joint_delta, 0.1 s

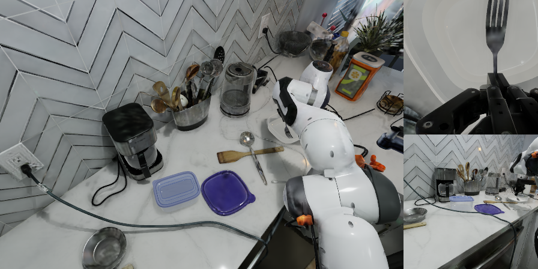R joints -30 51 -26 -58 29 119 -27, 606 -568 47, 21 -11 -97, 47 88 0, 6. Camera 245 192 782, 53 -39 -75, -60 -80 0

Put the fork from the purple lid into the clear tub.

R502496498494500501496494
